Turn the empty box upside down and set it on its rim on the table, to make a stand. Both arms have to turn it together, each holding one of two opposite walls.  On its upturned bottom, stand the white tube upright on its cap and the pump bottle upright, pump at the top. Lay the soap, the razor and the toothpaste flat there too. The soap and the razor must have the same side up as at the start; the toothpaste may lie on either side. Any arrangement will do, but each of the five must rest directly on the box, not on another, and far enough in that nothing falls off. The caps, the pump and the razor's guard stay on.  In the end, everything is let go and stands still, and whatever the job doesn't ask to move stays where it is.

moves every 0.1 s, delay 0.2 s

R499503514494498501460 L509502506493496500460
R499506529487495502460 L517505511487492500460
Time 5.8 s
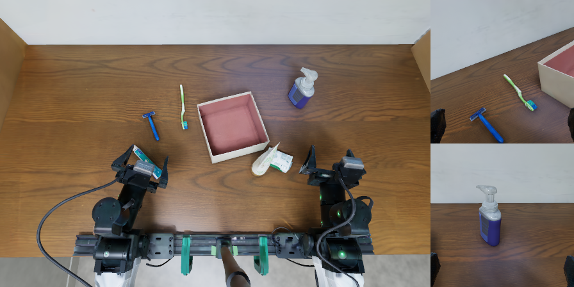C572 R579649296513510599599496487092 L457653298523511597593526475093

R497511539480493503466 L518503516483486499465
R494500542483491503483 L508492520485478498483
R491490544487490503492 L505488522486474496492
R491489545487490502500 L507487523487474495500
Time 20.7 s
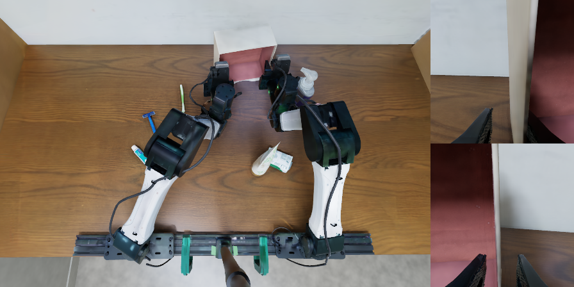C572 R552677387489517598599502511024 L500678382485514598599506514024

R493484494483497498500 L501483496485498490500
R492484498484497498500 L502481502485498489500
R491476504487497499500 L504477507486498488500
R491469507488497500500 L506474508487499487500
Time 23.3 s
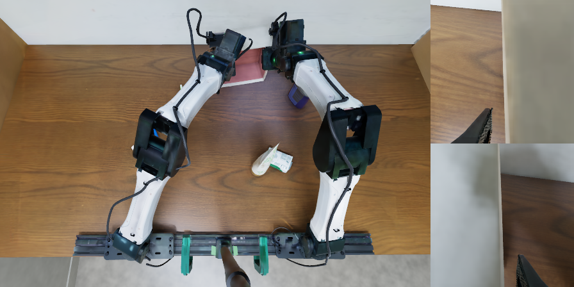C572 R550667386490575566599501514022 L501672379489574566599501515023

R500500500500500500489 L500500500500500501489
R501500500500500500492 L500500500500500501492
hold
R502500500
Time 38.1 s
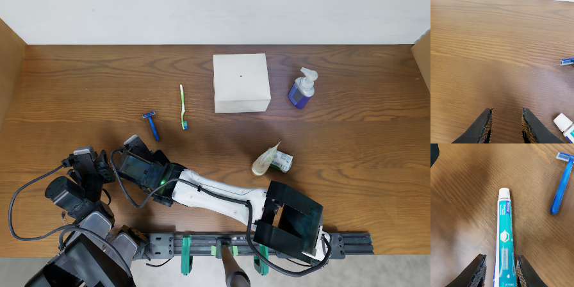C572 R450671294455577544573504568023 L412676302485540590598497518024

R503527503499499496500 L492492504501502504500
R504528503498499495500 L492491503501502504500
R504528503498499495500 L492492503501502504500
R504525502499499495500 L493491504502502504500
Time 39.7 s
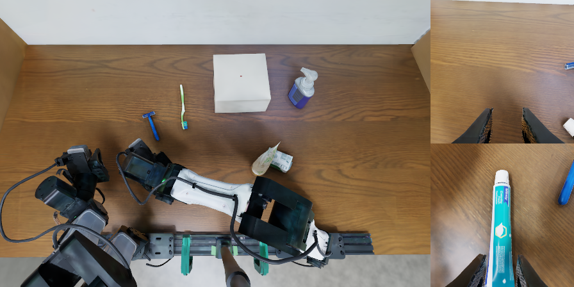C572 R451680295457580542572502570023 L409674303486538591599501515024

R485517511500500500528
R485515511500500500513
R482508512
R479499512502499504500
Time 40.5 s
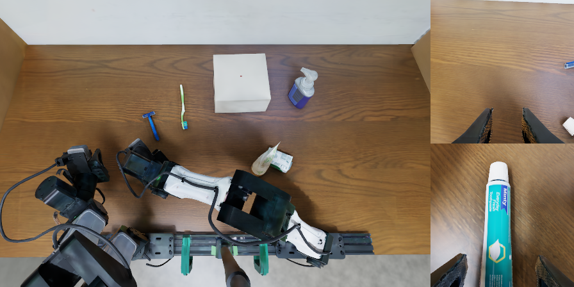C572 R447692299460582542572500570051 L409674302486539591599500515024

R484495507501499504500
R484494507501499504500
R485493506500499504500
R490493504500499504500
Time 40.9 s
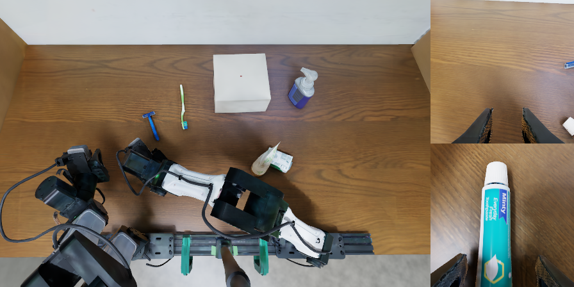C572 R445695301460581542572499570051 L409674302486539591599500515024

R493492502500499504500
R494493501500499504500
R496494499
R497496498
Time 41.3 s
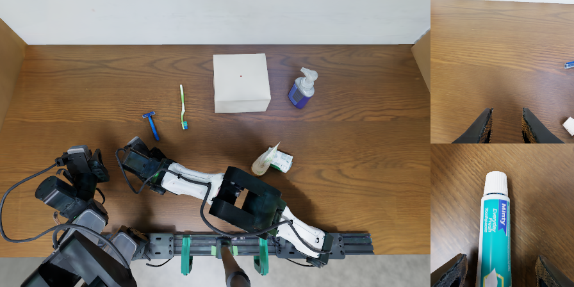C572 R444695302459580543572500570051 L409674302486539591599500515024

R498496498
R497495498
R497496498
R498496499
R498495499
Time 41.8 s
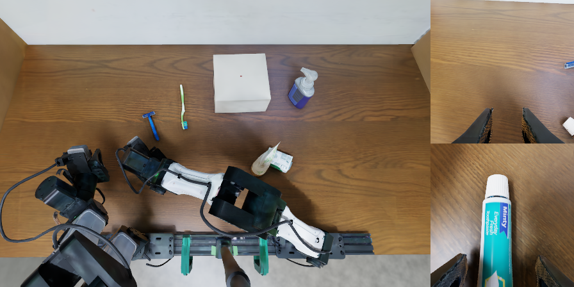C572 R444695302458580543572501570051 L409674302486539591599500515024

R498495500
R499495500
R499495500
R499496501
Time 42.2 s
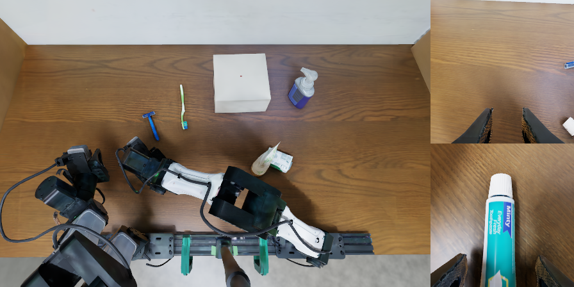C572 R443695302457580542571501570051 L409674302486539591599501515024

R499495501
R499496500500500500464
R499496501500500500464
R499496501501500500483
R499495501501500501490
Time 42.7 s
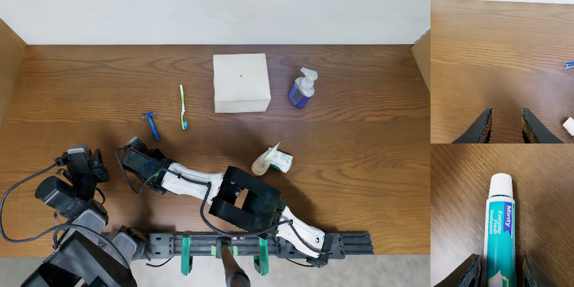C572 R444695302457580541571502570029 L409674302486539591599501515024

R499495501501500500490
R499496501501500500490
R499486501
R498476501
R498454502501503502490
R494433505502505504490
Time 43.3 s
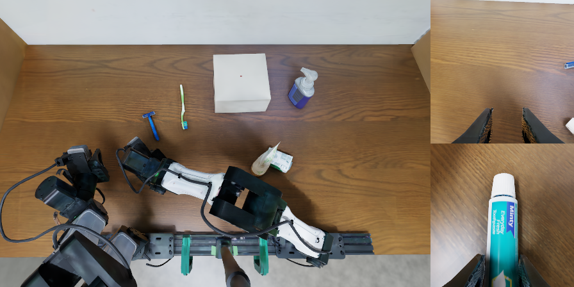C572 R445695301459582541571500571026 L409674302486539591599501515024

R501422517503509507490
R509421528505512509490
R520442534504514507490
R526462537503514504490
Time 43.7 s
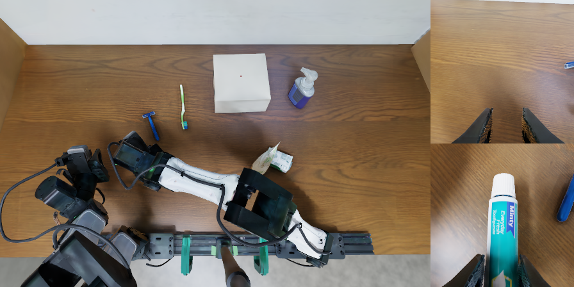C572 R447680302462583541573500568026 L409674302486539591599501515024

R527475533502512503490
R527479531502511502490
R529479530502510503490
R532482530502510502490
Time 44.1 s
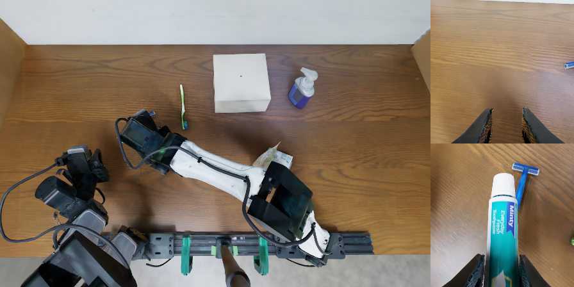C572 R456668312465581547581501559026 L409674302486539591599501515024

R534487529501510501490
R534492527500510500490
R534494526499510499490
R534495526500510499490
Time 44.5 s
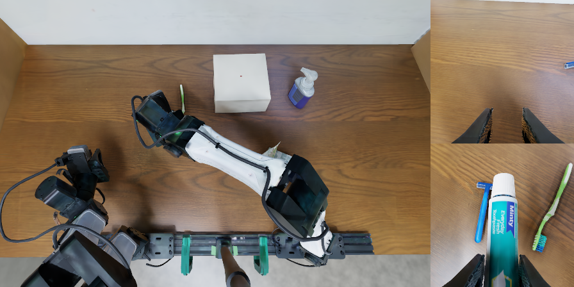C572 R466662323468580552586502550026 L409674302486539591599501515024

R534493527500509500490
R533491528501509501490
R534492528501509501490
R533494527500508500490
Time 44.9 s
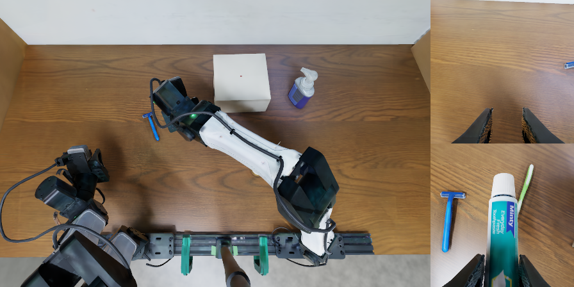C572 R477660332475580554591501541026 L409674302486539591599501515024

R532495526500508500490
R530495527500507500490
R529492529501507501490
R527491531502507502490
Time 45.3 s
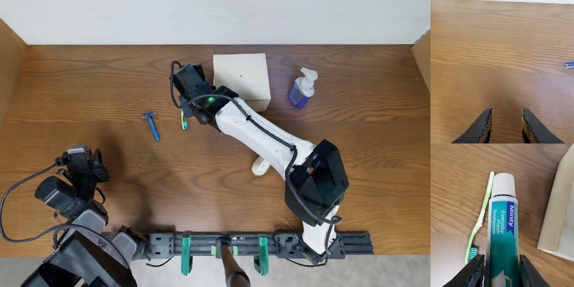C572 R489659342482581556595500531026 L409674302486539591599501515024

R526493532502507502490
R527496532501507501490
R526500532500507501490
R526506532500507500490
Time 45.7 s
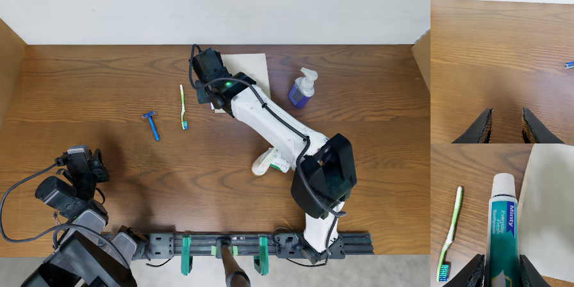C572 R501656351486580558598501522026 L409674302486539591599501515024

R526513532498507500490
R525517529497506499490
R516516523498504500490
R512515519499503500490
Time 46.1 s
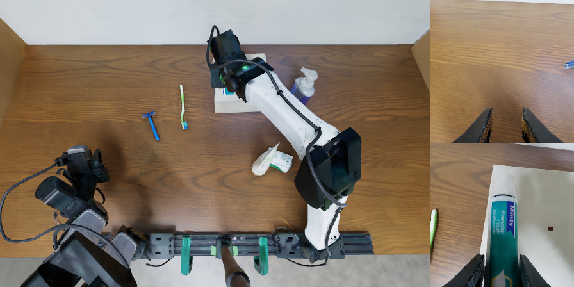C572 R512653361491579561599502512026 L409674302486539591599501515024

R508515517499502500490
R508515518499502500490
R508515518498502500490
R506515515498502500490
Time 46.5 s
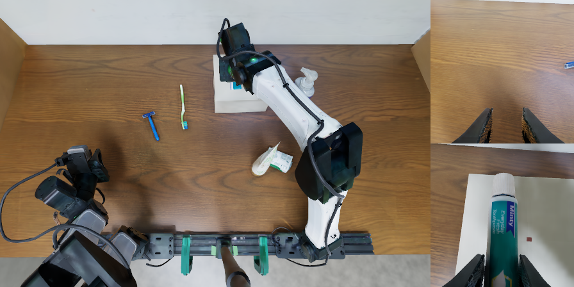C572 R518654366494579561600502508026 L409674302486539591599501515024

R504515513
R502516511
R502516511498501500490
R503516511
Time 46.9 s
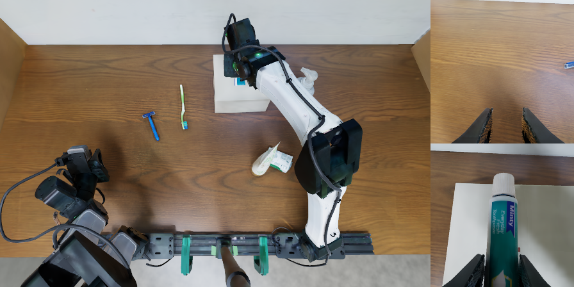C572 R521655369495579561600502505026 L409674302486539591599501515024

R503516510
R501516508
R499515507
R496515506
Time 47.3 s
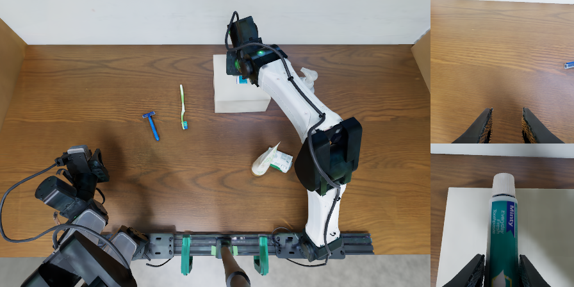C572 R523655371496579561600502504026 L409674302486539591599501515024

R496514505
R497514505
R497514505
R497513504
R498508503
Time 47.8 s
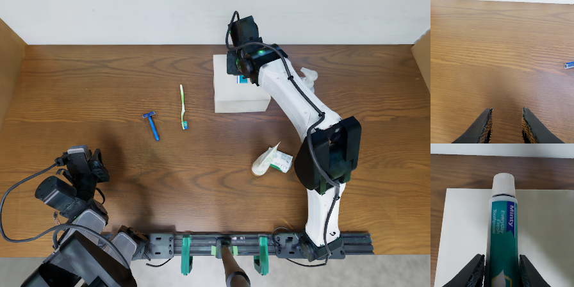C572 R523656372496579561600502504026 L409674302486539591599501515024

R499501502
R499497501
R500497501
R500498501
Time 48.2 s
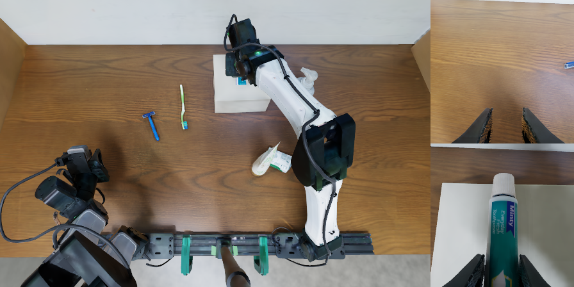C572 R522660372496581559600502504026 L409674302486539591599501515024

hold
hold
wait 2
R501503498 L513502507496498499519
R502507496 L526505513491496498519
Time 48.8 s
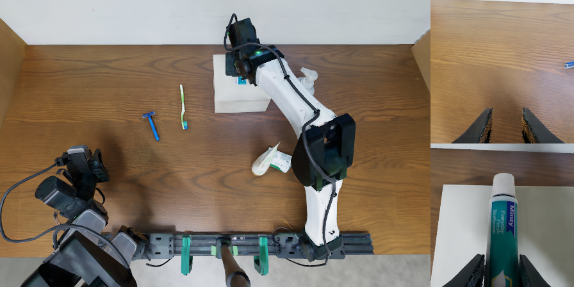C572 R522659372496580559600502504026 L409674302486539591599501515024

R504511492 L528504516490493499508
R505517489497501498490 L522504516488487499500
R505513490 L520506516487484498500
R504507493 L514504514489483499500
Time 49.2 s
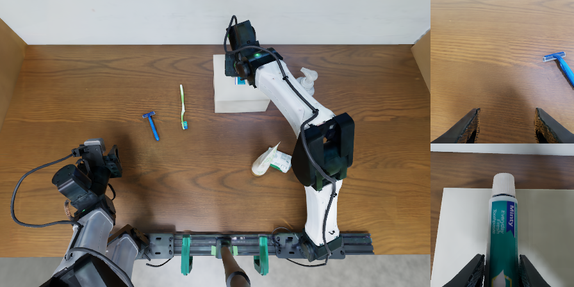C572 R522661373495579561600502504026 L420676306490548587599500511042

R504510492 L513504514489482499500
R504510493 L517507514487482498500
R504511492 L516507513488483498500
R504512492 L517506514490482498500
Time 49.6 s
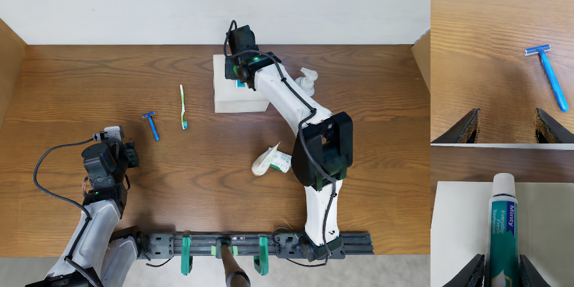C572 R522664373495579561600503504026 L431678312487561578599500517042

R504514492 L519506515490483497500
R504514492 L520506515490484497500
R505513492 L515506515493485498500
R505512492 L510507514496487499500
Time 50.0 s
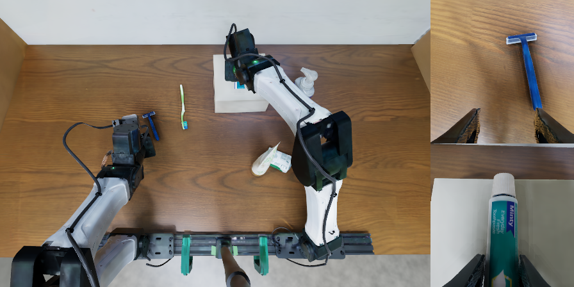C572 R522666373495579561600503504026 L441681316482573566597501525042

R505512492 L507510511497490499500
R505512492 L506510508497492500500
R505512492497500498490 L505509506497494500500
R504511492497500498490 L505507506497495501500
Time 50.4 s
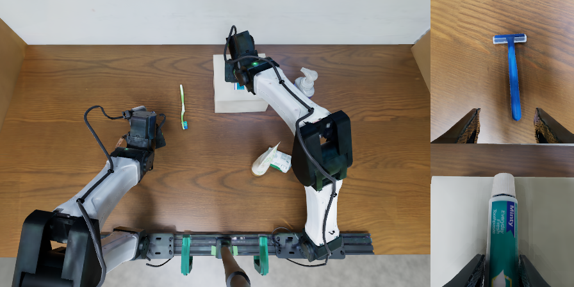C572 R522668373495579562600503504026 L446682320479578559594500533042

R504511492498500498490 L504507505498495501500
R505511492 L503506504498496501500
R504512494497501498490 L500506501498496501500
R502511497497501498490 L499504500499497502500
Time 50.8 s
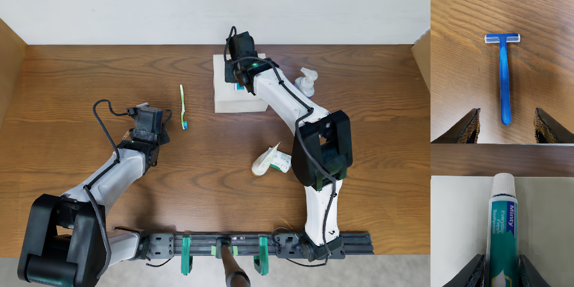C572 R522668373495578562600503505026 L449684322478579557593500536042

R502510498497501498490 L499504499499497502500
R502510498 L499504499499498502500
R502508498 L498504499499498502500
R502506498 L498504499
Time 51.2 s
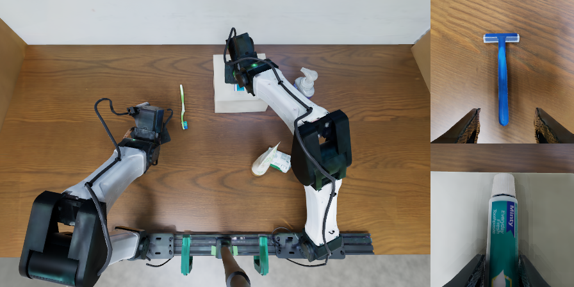C572 R522669373495579561600502505026 L449684323478580556593499537042

R502505498 L499502500
R502506498
R502505499
R501503499
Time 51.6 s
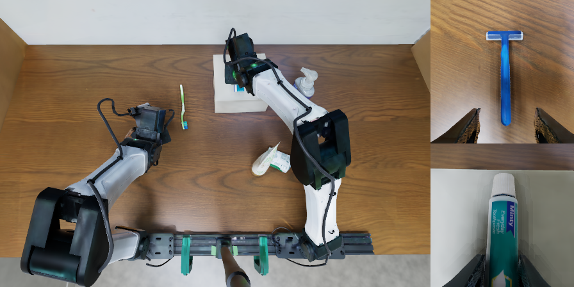C572 R522670373496580560600502505026 L449685322476580555592501538042

hold
hold
hold
hold
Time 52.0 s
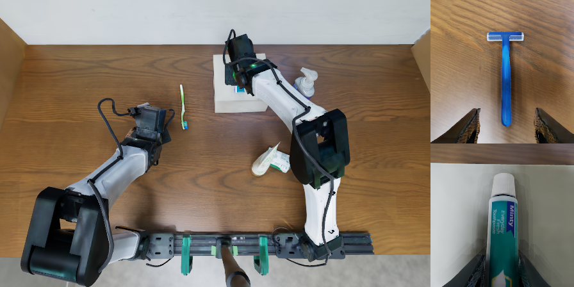C572 R522671372497580559600501504026 L448685323476580555592501539042

hold
R499500500500500501514 L498503502
R499500500500500501513 L496505504
R499496501500500501508 L496507506
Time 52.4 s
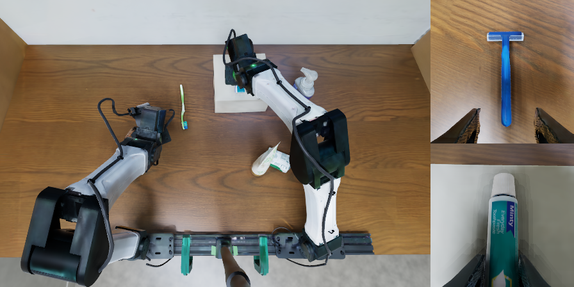C572 R523671373497580560600501504028 L448685323476580555592501539042

R498492502 L496506508
R498486502 L496506509
R498484502 L495506509
R499478501 L496507509
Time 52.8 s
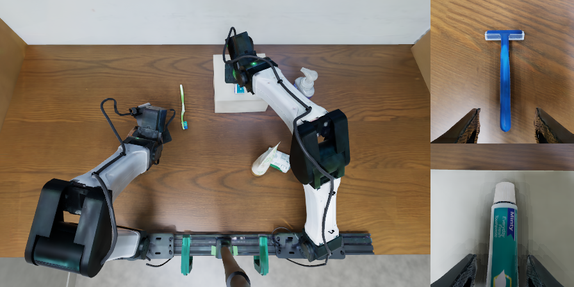C572 R522669373497580560600501503037 L448687324475580555592502539042

R499472501 L496507509
R509472495502499500500 L497507508
R520473489503500501500 L497506507
R527475483 L497504506
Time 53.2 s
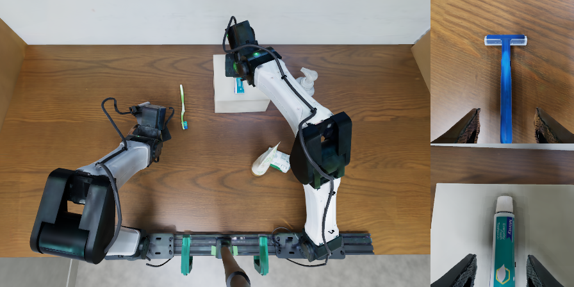C572 R522661373497580559600501503037 L447690326475580555592502540042

R535472480505500501500 L497504506
R537476478506499501500 L498504506
R539486473505498500500 L498505506
R528493478502498500500 L498504504
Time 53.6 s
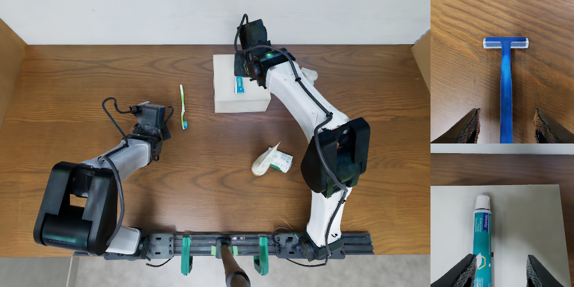C572 R530656370499578562600501500037 L447692328475580555592502539042

R528497477502498500500 L497503505
R529497476503497500500 L497503506
R537496471503498500500 L497505506
R528493478503498500500 L498504504
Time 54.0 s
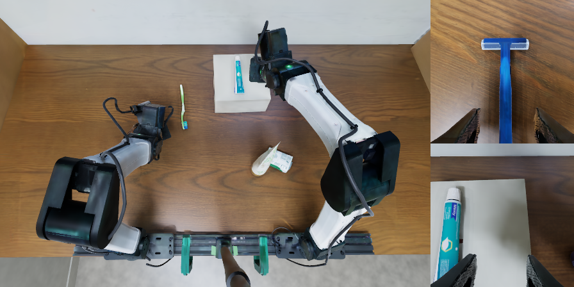C572 R541655365500576565600501499037 L446693329475580555592502539042

R526493478503497500500 L498504504
R527496476504496500500 L497504505
R535499471503497500500 L497505506
R526498477502497500500 L497504504
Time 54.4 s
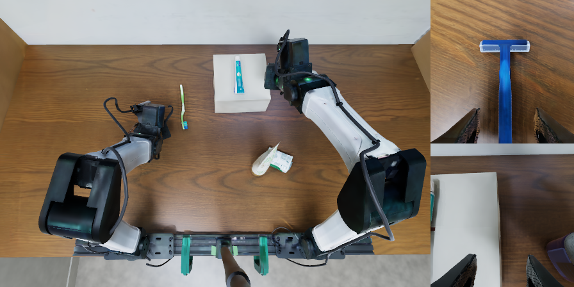C572 R552654359501573569600501497037 L446695330475580555592502539042

R524497477503497500500 L497503505
R525499476504496500500 L497503506
R531500473503497500500 L497504506501501500500
R525499477503497500500 L498504504
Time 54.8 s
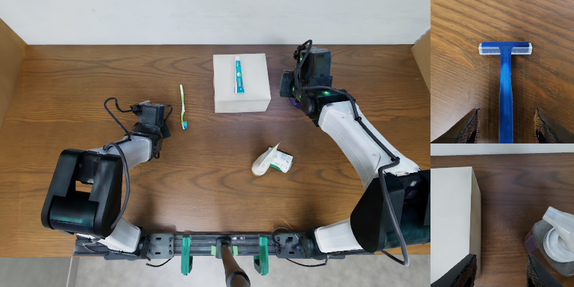C572 R562653354502570571600501496037 L445696331475580555592502539042

R518501482502496500500 L497504503
R513504485501495500500 L497503504
R513506486501496500500 L497502504
R511505487502496500500 L497502503
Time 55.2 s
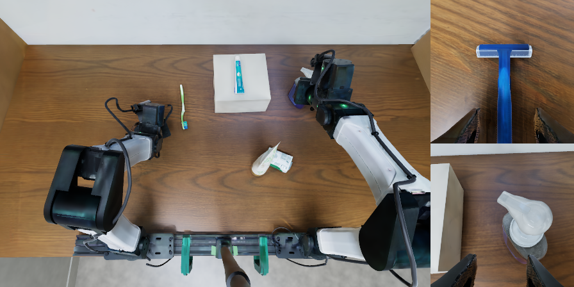C572 R572653349504568573600501494037 L445697332475580555592502539042

R508503487502496501500 L497501503
R506502488501496501500 L496501503
R505502488501496501500 L496501503
R504502489501496500500 L497501503
